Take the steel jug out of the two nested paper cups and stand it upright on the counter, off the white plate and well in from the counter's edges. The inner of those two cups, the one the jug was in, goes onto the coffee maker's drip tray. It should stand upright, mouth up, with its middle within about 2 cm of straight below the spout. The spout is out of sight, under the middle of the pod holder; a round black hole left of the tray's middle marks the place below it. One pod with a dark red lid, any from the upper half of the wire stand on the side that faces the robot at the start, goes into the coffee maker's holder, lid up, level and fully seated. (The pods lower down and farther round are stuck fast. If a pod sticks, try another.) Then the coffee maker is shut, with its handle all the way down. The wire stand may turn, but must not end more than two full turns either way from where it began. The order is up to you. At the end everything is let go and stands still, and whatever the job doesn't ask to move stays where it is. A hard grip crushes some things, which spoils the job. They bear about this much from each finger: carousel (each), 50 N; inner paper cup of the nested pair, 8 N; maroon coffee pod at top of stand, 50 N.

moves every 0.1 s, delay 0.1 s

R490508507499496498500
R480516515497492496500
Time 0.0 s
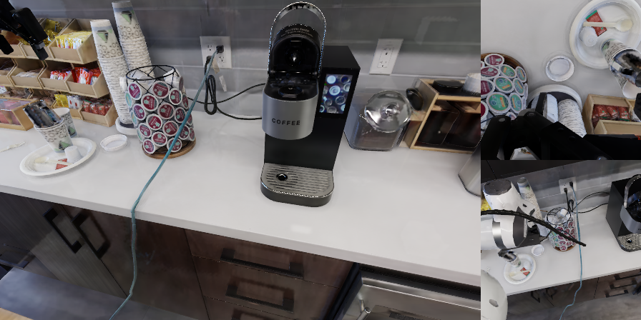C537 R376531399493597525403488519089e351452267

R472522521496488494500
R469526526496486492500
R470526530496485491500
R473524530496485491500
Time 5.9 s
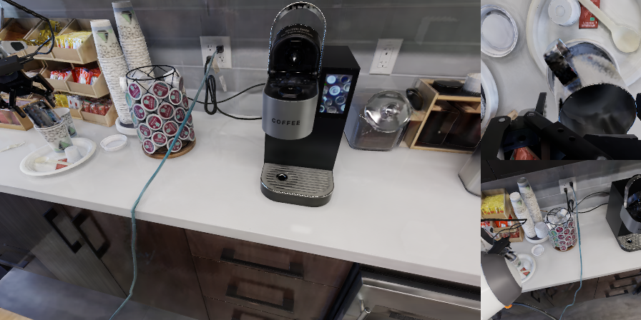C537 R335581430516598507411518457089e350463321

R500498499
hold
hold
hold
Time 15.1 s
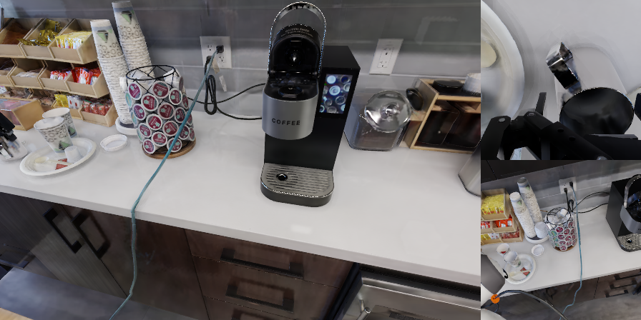C537 R295603424501599513400500509089e339471330

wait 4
R500481500
R500461500
R505444500
R508433499498500500500
R521443499496500501500
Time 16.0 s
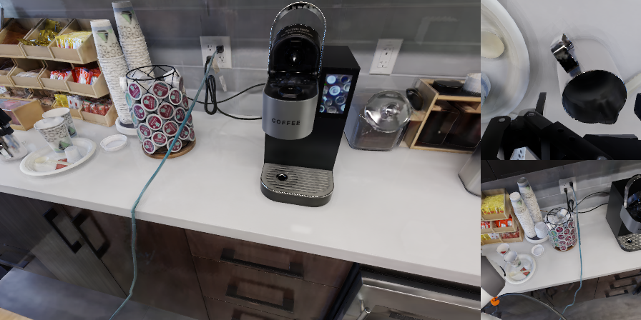C537 R296594425502599514400501509089e341468326

R531458499495499501500
R537474500494499502500
R541487501494499503462
R541494501494499503462
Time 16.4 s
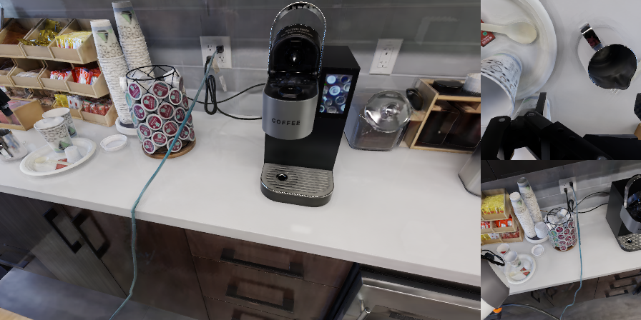C537 R306580425503599511401502511087e344463319

R540497501494499503465
R540498502494499503476
R540498502495499503486
R538497503495499503500
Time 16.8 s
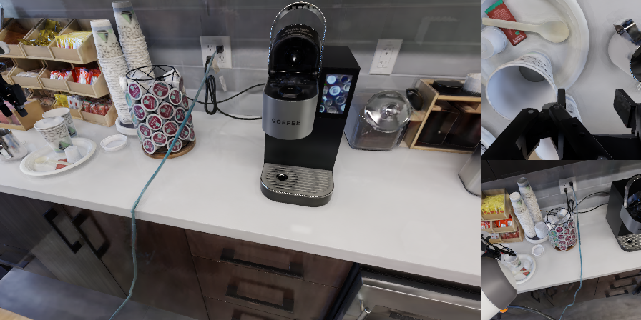C537 R320580426502600506401502511053e348462319

R526497503497499502500
R521497503497499502500
R516497503497499503500
R514497503497498503500
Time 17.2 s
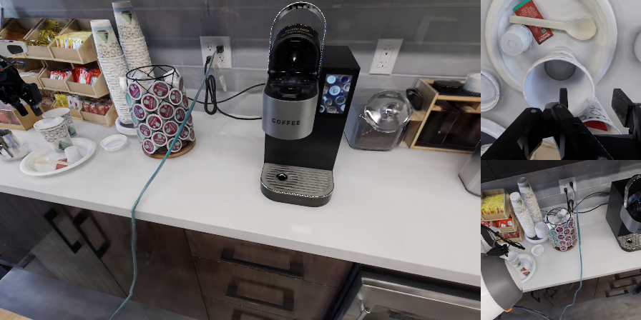C537 R331580427503600503401502512051e350462319

R513497504497498503500
R511497504498499503500
R508498504498499503500
R506499504498499503500
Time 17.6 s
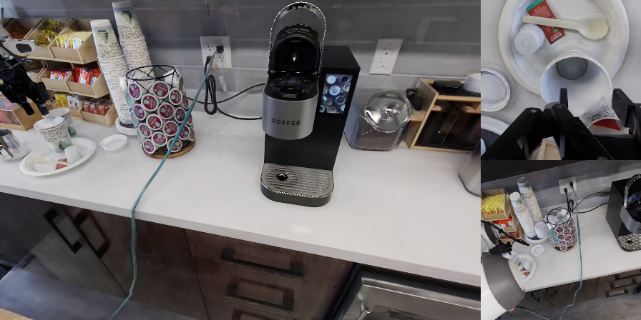C537 R336579427502600502401502512051e352462319

R506499504498499503500
R506499504498499503500
R505500504498499503500
R502500504498498502500
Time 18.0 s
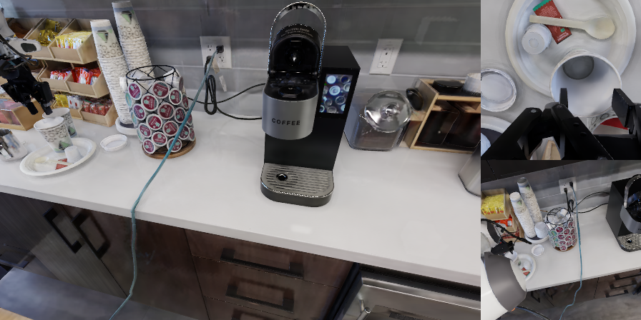C537 R339579427502600501401502512051e352462319

R499500505499498502500
R497500505499498502500
R496500505499499503500
R496501505499499503500
R496501505499499503500
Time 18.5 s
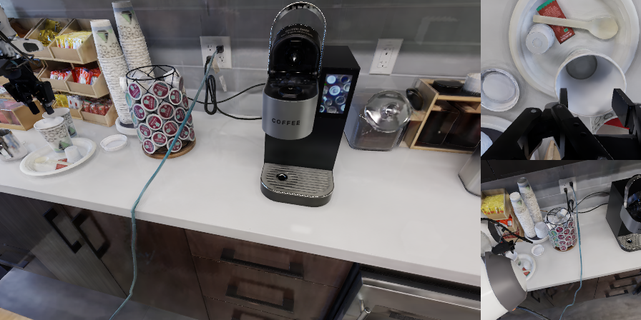C537 R340579428502600501401502512051e353462319

R497501504
R498502504
R499503503
R499502502
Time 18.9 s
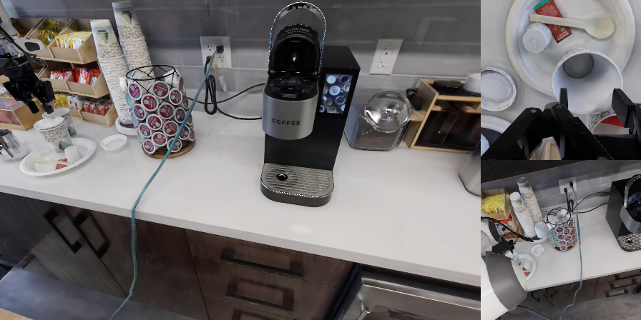C537 R339579428500600500401500511051e353463320

R499502501
hold
hold
hold
